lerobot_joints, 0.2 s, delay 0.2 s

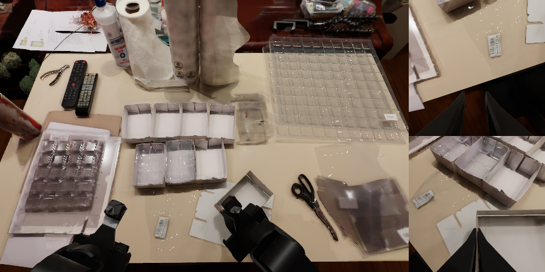R joints -23 18 56 -109 -26 -19 60, 385 25 87, 53 48 -70, 67 -74 -1, 1. L joints 48 -63 -78 131 67 47 -65, 315 250 123, 24 -9 -97, -34 -94 0, 26. Camera 319 79 635, 45 -1 -90, -1 -100 1
{"right_j1.pos": -23.1, "right_j2.pos": 18.3, "right_j3.pos": 56.4, "right_j4.pos": -108.7, "right_j5.pos": -25.6, "right_j6.pos": -18.8, "right_j7.pos": 60.1, "right_grip.pos": 1, "left_j1.pos": 48.1, "left_j2.pos": -63.0, "left_j3.pos": -77.7, "left_j4.pos": 130.6, "left_j5.pos": 67.3, "left_j6.pos": 47.4, "left_j7.pos": -64.9, "left_grip.pos": 26}

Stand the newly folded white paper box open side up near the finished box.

{"right_j1.pos": -31.4, "right_j2.pos": 25.7, "right_j3.pos": 55.1, "right_j4.pos": -101.8, "right_j5.pos": -40.5, "right_j6.pos": 2.9, "right_j7.pos": 52.3, "right_grip.pos": 2, "left_j1.pos": 48.1, "left_j2.pos": -63.0, "left_j3.pos": -77.7, "left_j4.pos": 130.6, "left_j5.pos": 67.3, "left_j6.pos": 47.4, "left_j7.pos": -64.9, "left_grip.pos": 27}
